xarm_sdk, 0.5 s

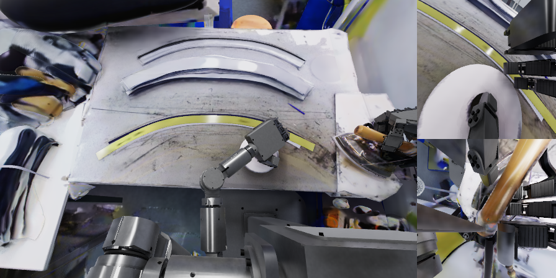R 339 -315 128, -49 3 -87, -74 52 43, 29, tips -59 -69 134, -65 -106 129, -39 -118 125, -6 -89 61. L 360 72 51, 10 11 -99, 89 -46 4, 38, tips -56 82 129, -68 143 127, -30 130 118, -11 105 32. Camera 124 260 747, 33 3 -94, 4 -100 -2
right.set_servo_cartesian([339.3, -314.6, 128.5, 153.8, -13.6, -118.5])
right.set_gripper_position(198)
right.move_thumb(-58.7, -69.4, 133.9)
right.move_index(-64.7, -105.9, 129.4)
right.move_middle(-38.6, -118.1, 124.7)
right.move_ring(-6.1, -89.3, 61.1)
left.set_servo_cartesian([360.1, 72.3, 51.1, 177.7, -8.4, 62.7])
left.set_gripper_position(251)
left.move_thumb(-56.3, 81.9, 128.6)
left.move_index(-67.7, 142.6, 127.0)
left.move_middle(-29.8, 129.6, 117.7)
left.move_ring(-11.0, 104.8, 32.5)

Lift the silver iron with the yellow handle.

right.set_servo_cartesian([340.7, -311.4, 134.1, 152.9, -13.0, -118.6])
right.set_gripper_position(0)
right.move_index(-64.6, -105.8, 129.3)
right.move_middle(-38.6, -118.0, 124.6)
right.move_ring(-6.0, -89.4, 61.4)
left.set_gripper_position(227)
left.move_thumb(-56.3, 81.7, 128.8)
left.move_index(-67.4, 141.9, 126.7)
left.move_middle(-29.8, 129.5, 117.6)
left.move_ring(-11.1, 104.8, 32.2)
